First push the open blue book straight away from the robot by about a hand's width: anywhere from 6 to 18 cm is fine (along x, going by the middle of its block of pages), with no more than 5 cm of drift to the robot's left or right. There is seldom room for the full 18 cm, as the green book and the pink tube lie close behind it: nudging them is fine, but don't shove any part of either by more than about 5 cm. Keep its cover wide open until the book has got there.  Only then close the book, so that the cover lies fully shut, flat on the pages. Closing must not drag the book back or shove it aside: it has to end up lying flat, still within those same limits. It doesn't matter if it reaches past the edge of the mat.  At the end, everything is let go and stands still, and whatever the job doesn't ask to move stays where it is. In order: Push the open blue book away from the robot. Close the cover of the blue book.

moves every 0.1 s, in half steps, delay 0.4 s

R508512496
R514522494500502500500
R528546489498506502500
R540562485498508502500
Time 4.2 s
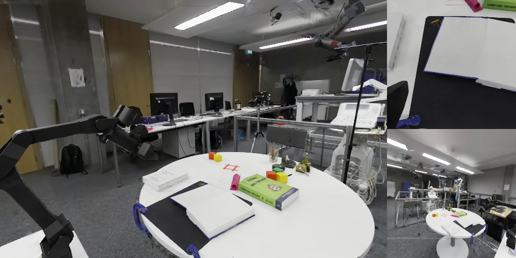C512 R452569438555565552570499428087

R555584477498510502500
R563594476498510502500
R565600476498512504500
R565602474498512504500
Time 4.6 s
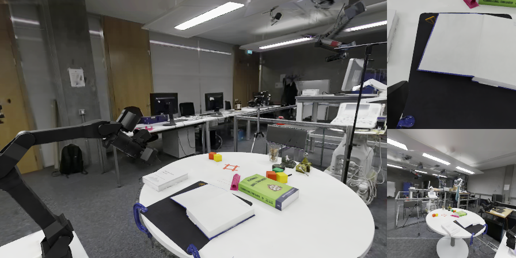C512 R456575436556566550568499426087

R565602474500512502500
R565600474498510502500
R565600476498510502500
R565600476498510502500
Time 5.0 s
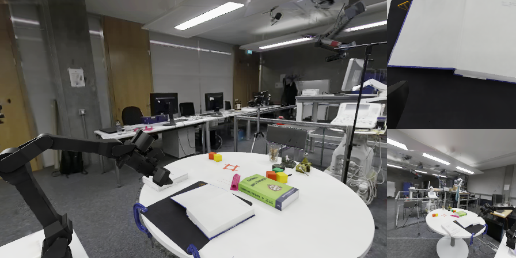C512 R468594431558568544561499421087

R557588477498510502500
R550576481498510502500
R534554487500506502500
R524534491
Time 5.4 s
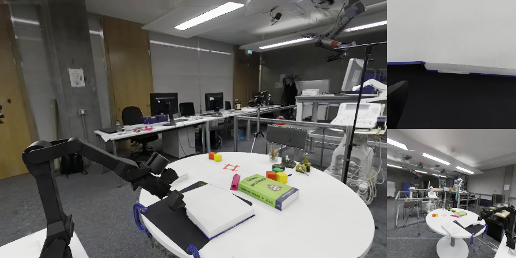C512 R481615426560570539555499417087

R512514496
R506502500
R502498502
R502496502
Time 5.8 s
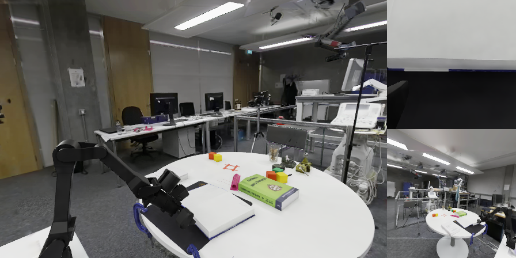C512 R489629422561571535551499414087

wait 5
R502514502500502498500
R504528502502502496500
R506546508
R512554510502500498500
R518544512
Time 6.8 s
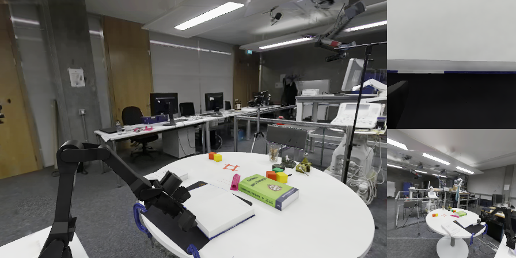C512 R491630422561571535551499414087

R520528511
R520512511
R516504510
R514500510500500498500
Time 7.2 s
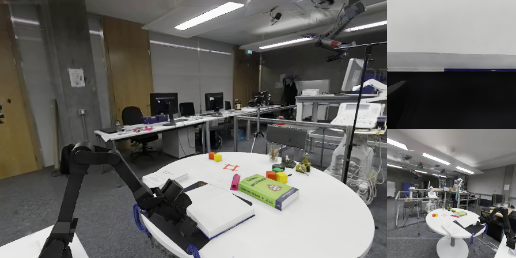C512 R492639423563569535550498414087

R512500508
R512500508502498496500
R514496510504498494500
R518496512504496492500
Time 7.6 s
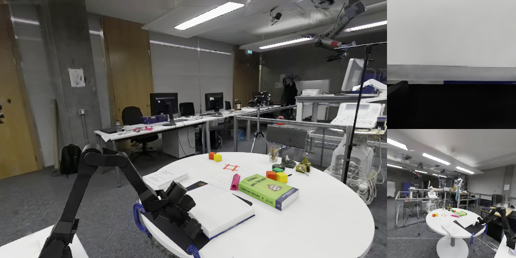C512 R496641426563569536550498414087

R520492513506496492500
R524490517508496490500
R526490519508496488500
R527488523508494486500
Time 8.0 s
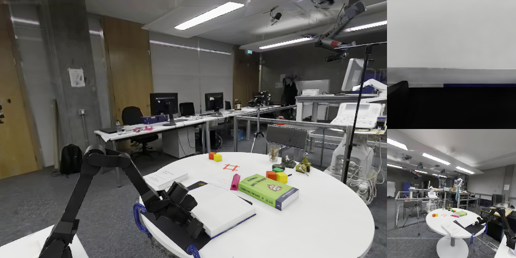C512 R499641427565567537551498414087

R527488521508494486500
R529488521508494486500
R527488523508494488500
R527488523508494488500
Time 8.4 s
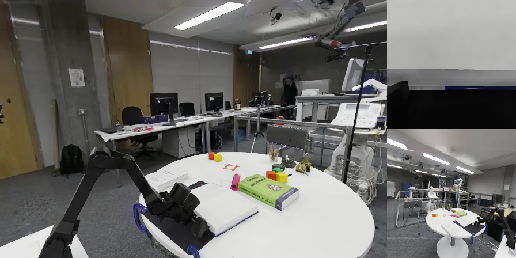C512 R503640430568560542553499415087

R527490521508494488500
R525490521508494488500
R522490517508496488500
R512494510504498494500
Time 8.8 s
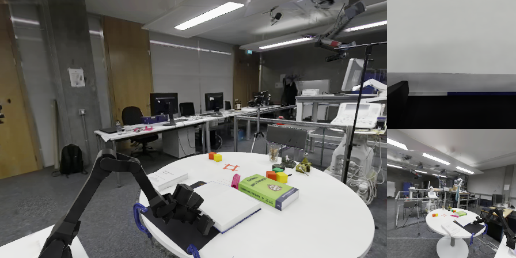C512 R509639433571552547556499417087

R504498504
hold
hold
hold
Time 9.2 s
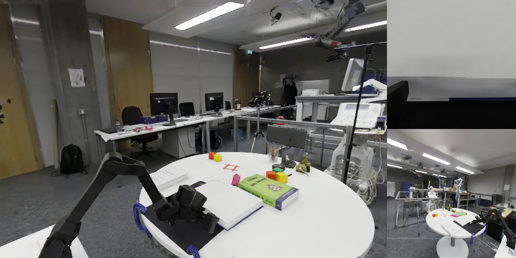C512 R514637437573544552558499419087

R486500502498502504500
R470502503496506506500
R454504517496514506500
R443508527498520504500
R443508539502524498500
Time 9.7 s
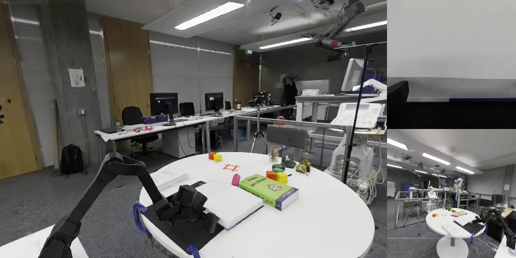C512 R514637437573544552558499419087

R449512543504524492500
R463510535504520488500
R473510525504514490500
R488504510504508494500
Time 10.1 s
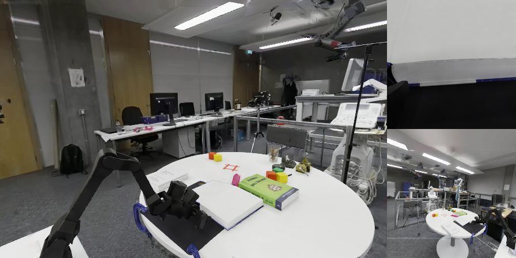C512 R504637441577547544550499413087

R494502502
R498502496
hold
hold
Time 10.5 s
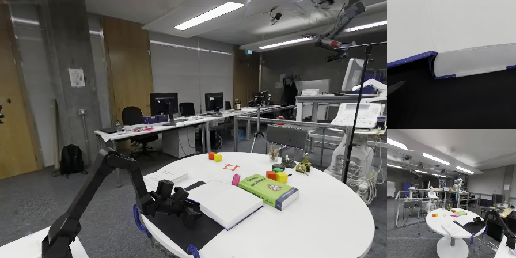C512 R498639448585540535539497408087

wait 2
R504508504
R508516506498502502500
R514514512
R518508514
R518504514
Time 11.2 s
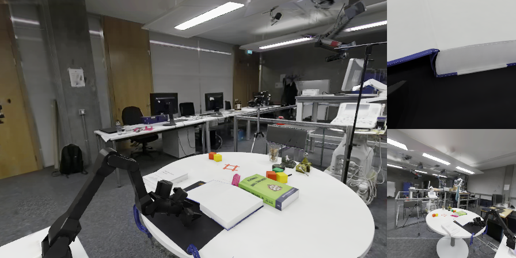C512 R498639448585539534538498408087

R518502512
R516496510
R512494510
R506490504502500496500
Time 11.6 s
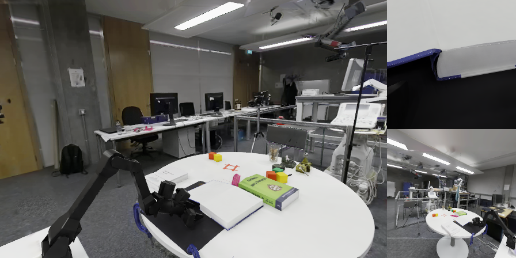C512 R500641450585540533538497407087

R502486502502500494500
R500476500504500492500
R500468500504500492500
R500454500502500494500
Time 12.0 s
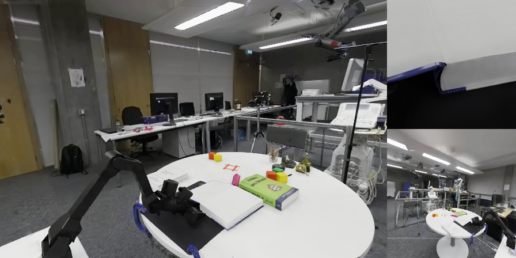C512 R503641452585540533538497407087

R500442502
R504432502498494504500
R504428506496486510500
R508424512496480510500
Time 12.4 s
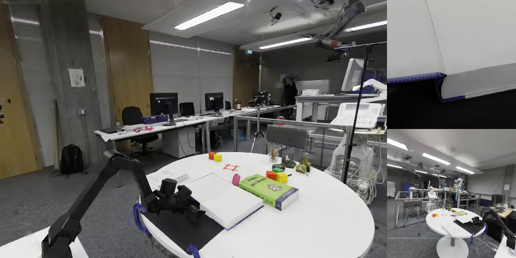C512 R503637452587536534538497407087

R506426518496480508500
R504444516498484504500
R504462514500488502500
R502484508500492502500
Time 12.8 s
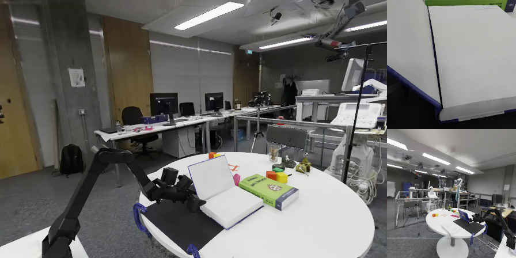C512 R503624452583540538543498410087

R502494502
hold
hold
hold
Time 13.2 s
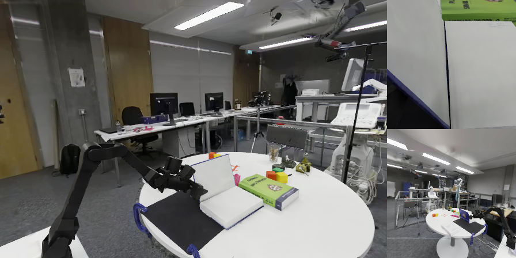C512 R504615455577543546552498415087

R506490502500502500460
R514480502500504498460
R522474491500502498473
R527476479500498500494
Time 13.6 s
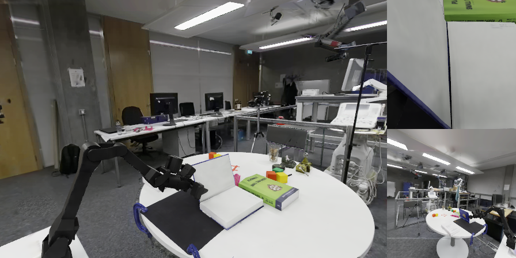C512 R504614456577544547553499415087

R531484467502500502511
R533492463506500504500
R537498459514506512500
R539504455520512519500
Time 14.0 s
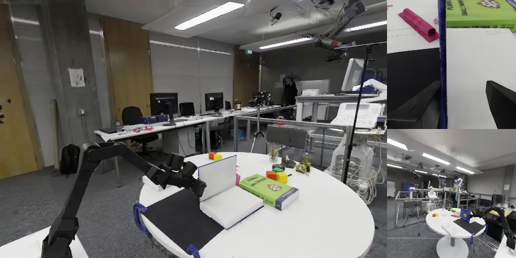C512 R508611454578543546552498414042

R535520457523516521500
R531534459526514519500
R525544463526514519500
R523544465526516519500
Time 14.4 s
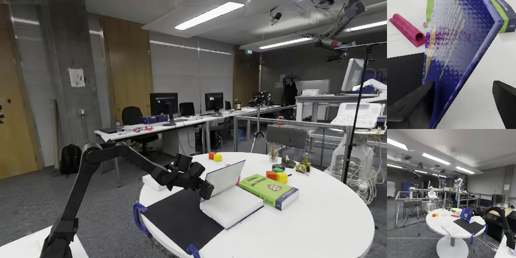C512 R515610447576545547549506413045

R517546472524516517500
R513546476522516515500
R506542484518512510500
R500538488516508508500
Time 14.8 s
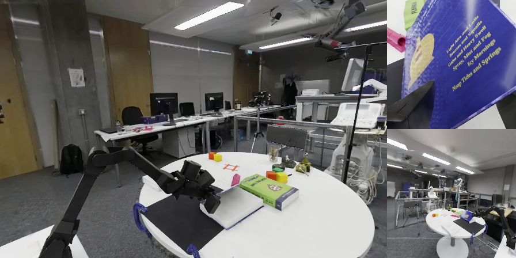C512 R521616439576547546537527411045

R492528488510504506500
R488520488504502504500
R484512488
R482506488
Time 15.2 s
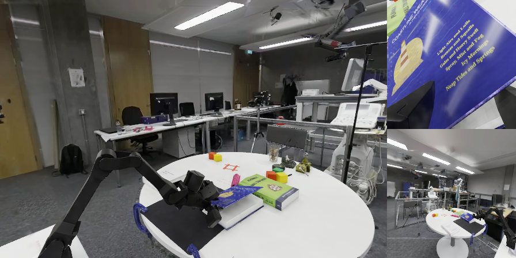C512 R523625434576548544524542413045

R480500487
R480500487
R488500492
R496498498
